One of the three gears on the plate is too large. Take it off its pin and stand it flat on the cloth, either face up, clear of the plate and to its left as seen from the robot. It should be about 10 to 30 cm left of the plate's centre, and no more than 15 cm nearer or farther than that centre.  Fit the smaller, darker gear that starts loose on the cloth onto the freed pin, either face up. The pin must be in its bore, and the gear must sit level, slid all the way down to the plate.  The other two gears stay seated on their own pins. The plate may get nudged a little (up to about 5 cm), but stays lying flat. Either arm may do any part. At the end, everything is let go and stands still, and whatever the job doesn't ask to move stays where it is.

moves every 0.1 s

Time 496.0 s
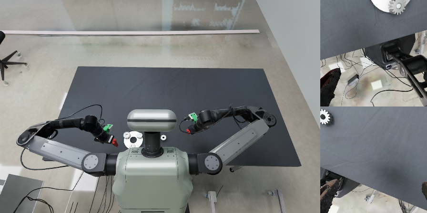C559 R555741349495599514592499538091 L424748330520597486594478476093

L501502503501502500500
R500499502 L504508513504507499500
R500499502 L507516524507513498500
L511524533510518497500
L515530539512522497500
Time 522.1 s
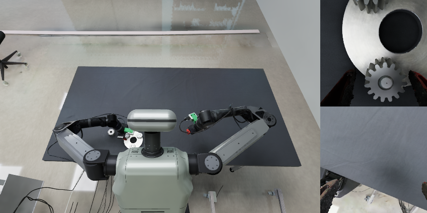C559 R555741349495599514592499538091 L440795363525597495481500402058

L500485500
L499484499
L498490499
L498490500499500500530
L498488498499500500530
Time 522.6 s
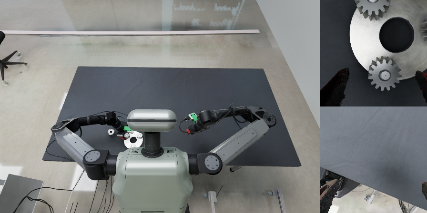C559 R555741349495599514592499538091 L440788363526596494481500402081

L498485499500500501517
L498485499
L499484499
L498484499
L498485499
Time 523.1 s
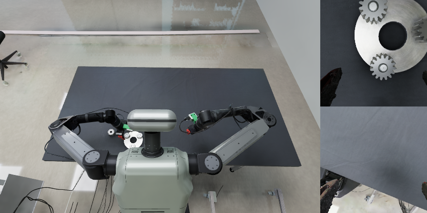C559 R555741349495599514592499538091 L440781363526596494480500402090

L498492499
L498497499
L499500498
L499500498
L499500498
L499500498
hold
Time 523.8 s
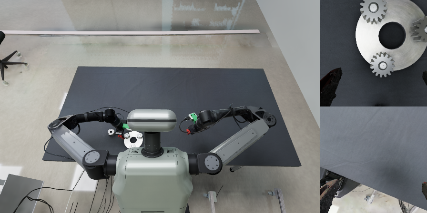C559 R555741349495599514592499538091 L440779363525597495480500402090

hold
hold
hold
hold
hold
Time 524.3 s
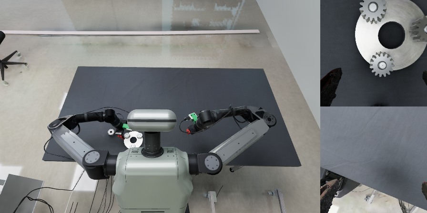C559 R555741349495599514592499538091 L440779363525597495480500402090

hold
hold
hold
hold
hold
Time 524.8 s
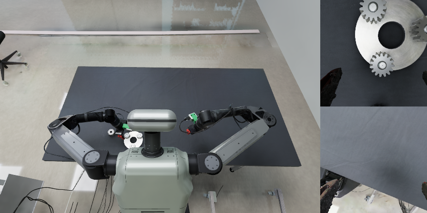C559 R555741349495599514592499538091 L440779363525597495480500402090

done
